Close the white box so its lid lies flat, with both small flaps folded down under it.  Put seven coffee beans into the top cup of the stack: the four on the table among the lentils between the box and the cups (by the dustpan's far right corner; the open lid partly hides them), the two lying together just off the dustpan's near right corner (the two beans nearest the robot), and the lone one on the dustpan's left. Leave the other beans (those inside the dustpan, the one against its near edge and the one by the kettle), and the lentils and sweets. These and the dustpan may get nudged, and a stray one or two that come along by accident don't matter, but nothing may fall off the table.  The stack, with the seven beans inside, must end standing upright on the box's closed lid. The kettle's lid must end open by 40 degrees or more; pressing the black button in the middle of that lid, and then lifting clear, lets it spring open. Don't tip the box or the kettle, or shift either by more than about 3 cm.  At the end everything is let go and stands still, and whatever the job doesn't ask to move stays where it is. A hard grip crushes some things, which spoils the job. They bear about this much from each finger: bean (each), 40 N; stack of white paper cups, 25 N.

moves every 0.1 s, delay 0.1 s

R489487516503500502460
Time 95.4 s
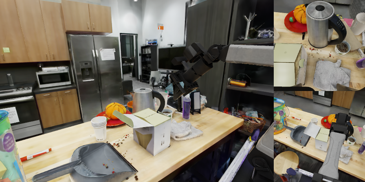C516 R551553405454569556577500564074

R478474531506500505460
R470473541507500506460
R469484542505500504470
R472497540503500502492
R481504528
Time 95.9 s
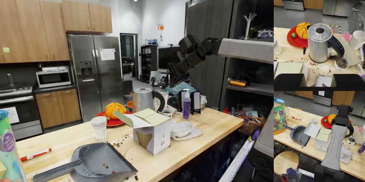C516 R541541417449559562577500563003

R480504529501500501505
R478503532502499502500
R472501540503499503500
R478506531
R477510530502499501500
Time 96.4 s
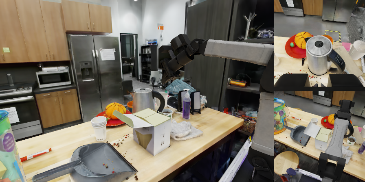C516 R533538428447554566578500563006

R475512532502498501500
R470511539503499502500
R476512531
R477517531502499502500
R478519530502499502500
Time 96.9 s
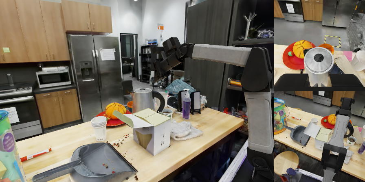C516 R525539438445549568578500563006

R476518533503499503500
R477519531503499502500
R480520526
R484519521501498501500
R486518518501499501500
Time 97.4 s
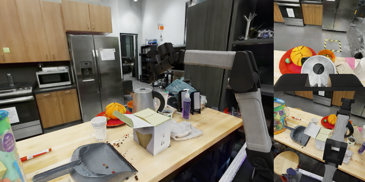C516 R517542447444544570578500563006

R488518516501499501500
R489520514
R490524514
R490527513498499499500
R491528513
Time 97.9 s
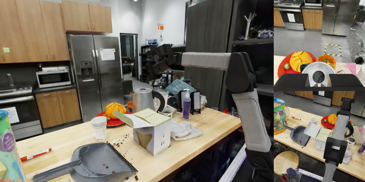C516 R515542450442539572578500563006

R492525511
R494524508498499498500
R495523507497499498500
R496522506497499498500
R496524505496499497500
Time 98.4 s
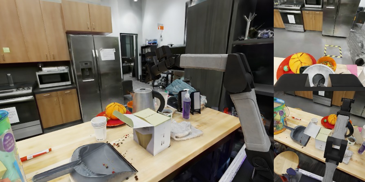C516 R514542452442538572578500563006

R497525505496499497500
R497523504496499497500
R498517503497499498500
R500509500
R500503499
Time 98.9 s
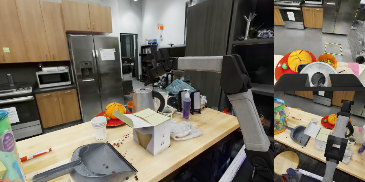C516 R513548453442541571578501563006

R501502499
R501502499
R501502499
hold
hold
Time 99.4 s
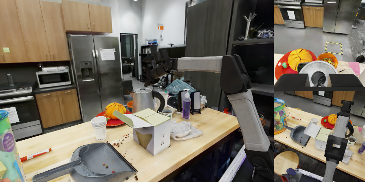C516 R513549453442542570577501563006

R500497499
R500497500
R500497500
R500497500
R500497500
R500497500
R500497500
R500497500
R500497500
R500497500
R500497500
R500498502501500500493
R500499505501500500493
R499500508
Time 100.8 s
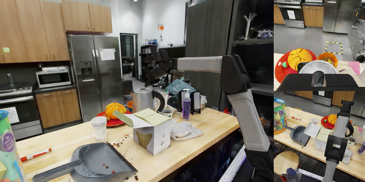C516 R513549453442542570577500564000

R499501511
R498501511
R495505511
R493509509
R492509508
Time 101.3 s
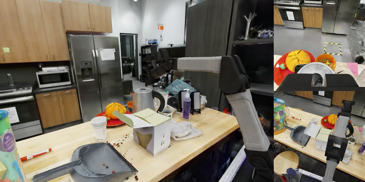C516 R513549455443541571578500563000

R493509508
R493508507
R494506506
R495506505
R495508505
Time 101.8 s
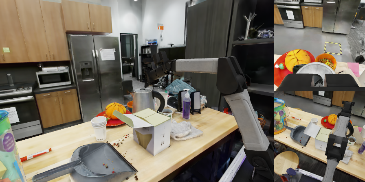C516 R512550457443541571578500563000

R496511504
R496514503
R497517502
R497520502
R498521501497499498500
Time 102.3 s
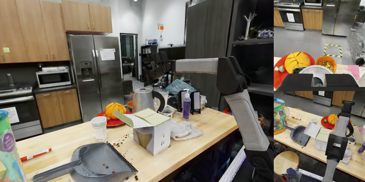C516 R511550457442539572578500563000

R498519501498499499500
R498519501
R498518501
R498513501
R499511500
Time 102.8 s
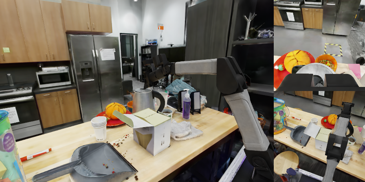C516 R511551458442537572578500563000

R500500500500500500500
R500500500
hold
hold
R501490499
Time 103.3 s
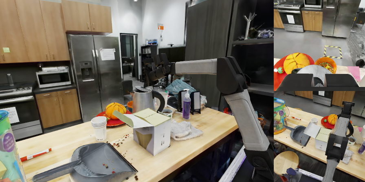C516 R511551459442537572578500563000

R503479498
R508466495
R514464493
R517483478500499495500
R518502465503497492500
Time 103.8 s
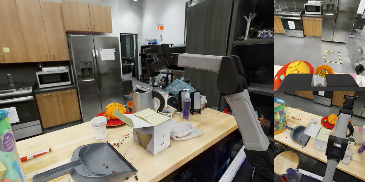C516 R513534458441530575578499562000

R517513455504496490500
R511500453510496493500
R503484453515495497500
R503478454518496498500
R503479456518498499500
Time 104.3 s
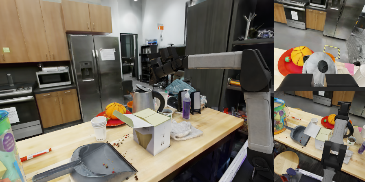C516 R519543439438536570571488569000

R504484459517499498500
R504491460516500498500
R505495460515500497500
R505497460515501497500
R505496461515501498500
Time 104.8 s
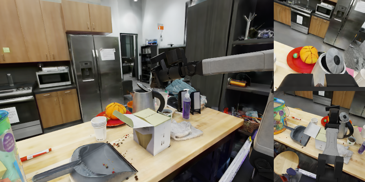C516 R518543420434527571565473571000

R505497461515501498500
R505498461514502498500
R505499461514502498500
R505500462513502498500
R505503462513502498500
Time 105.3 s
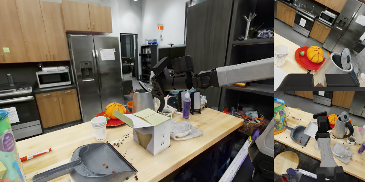C516 R517546402431520569559460570000

R506503464513503498500
R505505463513503498500
R505506464513503498500
R505506465513503498500
R505506466513503498500
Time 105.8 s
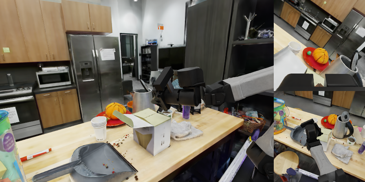C516 R515551384427514567552446567000

R504507466513503499500
R503507466512503499500
R501511468512503499500
R498517469513503497500
R497522470513503496500
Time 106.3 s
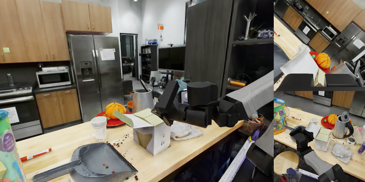C516 R513555367424505564547435560000

R494526472514503495500
R494522477513502496500
R494519482512502498500
R497514487510502499500
R501507493507503501500
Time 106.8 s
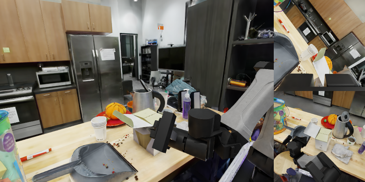C516 R507566356422501562539422550000

R501507498505502501500
R500508501504502501500
R498513501504502499500
R498515502505501497500
R499513502504501498500
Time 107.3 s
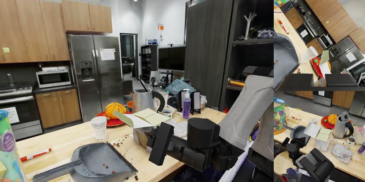C516 R505568355422497562539420545000

R499511502504500498500
R499511502503500498500
R498512502503500498500
R499511502503500498500
R500509501
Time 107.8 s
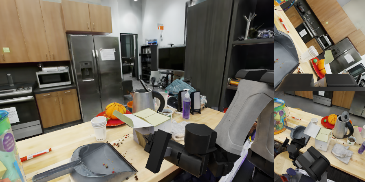C516 R504570356422495562538418542000

R501506500
R501505500
R501506500
R501507500
R501507500
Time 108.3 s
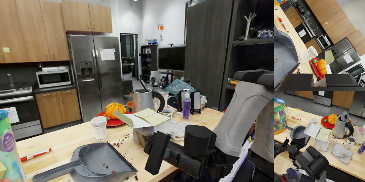C516 R504571356422494562539418542000

R501505500
R501502500
hold
hold
R493499510
R486499520
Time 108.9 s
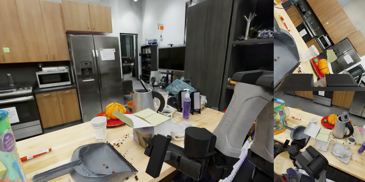C516 R504572356421495562537417541000

R480497527
R474494527
R476485515499498502500
R482482506498498501500
R490480499493499503500
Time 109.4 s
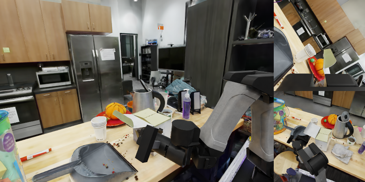C516 R498570367423494564539417539000

R496476498487500506500
R501467499481502511500
R505460500477503514500
R509461503474505515500
R513466507473506515500
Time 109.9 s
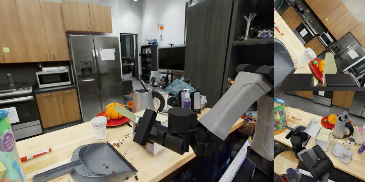C516 R497561366423499564546430554000

R517472512473508514500
R519476514473509513500
R522478516473509513500
R524479517473509514500
R527481518474509515500
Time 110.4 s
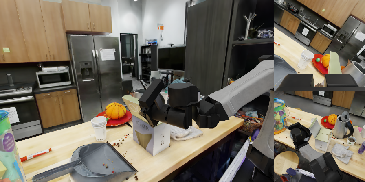C516 R503553372429508570561457567000

R528483518474509515500
R528487518474508516500
R528490517474507516500
R530495519475503511500
R531499519477499507500
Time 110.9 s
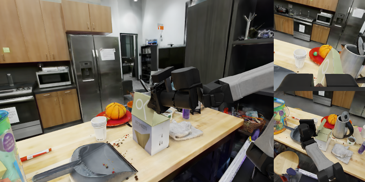C516 R513552382435519574573487567000

R529507519479495501500
R525515516482492496500
R514512505486492496500
R509516500488491495500
R506516499489491495500
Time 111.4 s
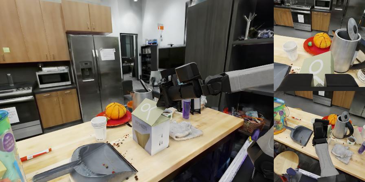C516 R522558393435535568572497570000

R504512499491492496500
R506514504491493493500
R503516504491492491500
R503514504491493491500
R502511501494495493500
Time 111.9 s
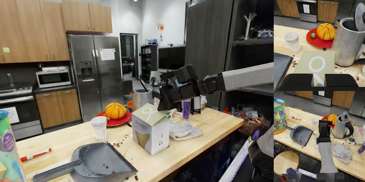C516 R524565396434546559567500574000

R501507496496496496500
R500504495498497498500
R501505496
R502507497
R502507498
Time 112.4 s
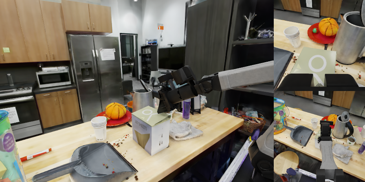C516 R524567396433549556564501577000

R502508498
R501507499
R501507499
R501506499
R501504500
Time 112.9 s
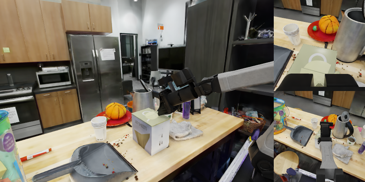C516 R524570395433550555564501577000

hold
hold
hold
hold
hold
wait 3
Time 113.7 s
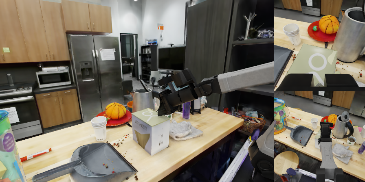C516 R524570396433550555564501577000

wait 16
R501491499501500502500
R501481499503500504500
R504463496506500509500
R507444494509500513500
R498442483506501511521
R487449474501502506521
R481461471497503501517
R478472468494506499500
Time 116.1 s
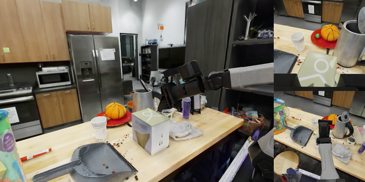C516 R522557388428543555561502579021

R481485470492510497500
R482493468491511495500
R482499468491512495500
R483501469492512496500
R483502470492512497500
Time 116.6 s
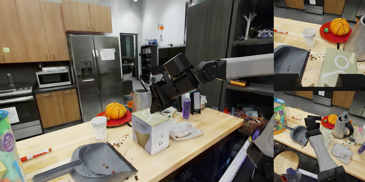C516 R513558373436555553565503576021

R482507472493512497500
R482510473493512498500
R481512473493511499500
R481515475494510499500
R480516476494510500500
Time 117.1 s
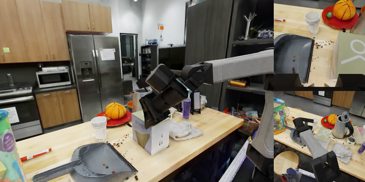C516 R508569361447567552571502570021

R479516477494509501500
R480519478494509502500
R479520479494509502500
R478521480495508503500
R478524482495508503500
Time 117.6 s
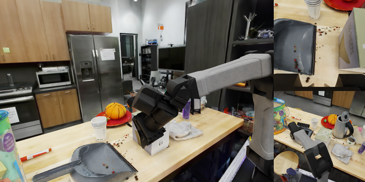C516 R505583353458576550576500565021

R479525484495507503500
R479524485495507504500
R480515488496505505500
R480513488496504506500
R480511489496503507500
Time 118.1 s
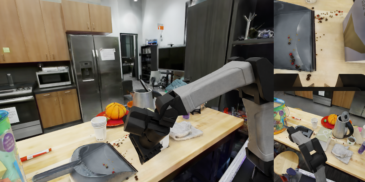C516 R504595350466580549580498559021

R480512489495503507500
R481513489495502506500
R482512489496502505500
R482509490496501506500
R482507490496501506500
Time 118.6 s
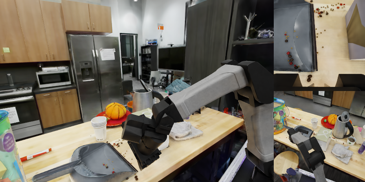C516 R503601349468582548582498557021

R483506490496501506500
R482506491496502506500
R483506491497502506500
R483503492497501507500
R483500492498501507500
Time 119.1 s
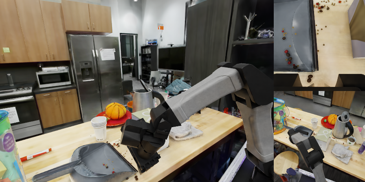C516 R503604349470583547582498557021

R483498492498501507500
R483497493498501507500
R483497493498501507500
R483497493498501507500
R485497493498500506500
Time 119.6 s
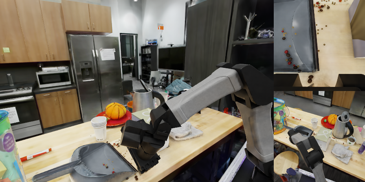C516 R501605348468583547583500556021

R488496494499500505500
R491494496499499503500
R494494498
R496495500
R498497501
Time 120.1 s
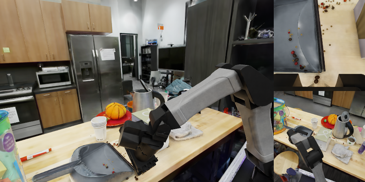C516 R499604347465582545583504556021

hold
hold
hold
hold
R502501501
R502501501
R502501501
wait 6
R494497503500501501500
R487494506500502503500
R488494505500502503500
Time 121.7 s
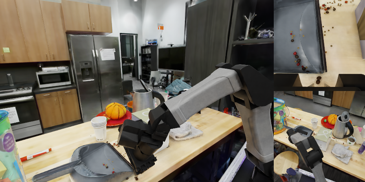C516 R497604346464582545583505556021

R493497505
R499501504500501500500
R500504503
R499506502500501499500
R501509502500501498500
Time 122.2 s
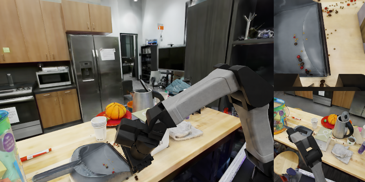C516 R495604347464581545583506556021

R502511501500501497500
R502507501
R503506500500500498500
R503505500
R505507499500500498500
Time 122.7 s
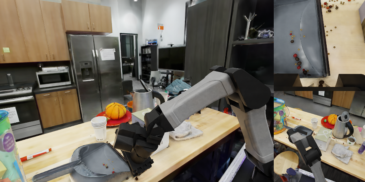C516 R496607347466582545583503556021

R504507499
R504509500
R504509500500500497500
R504509500
R504509500
R503506500
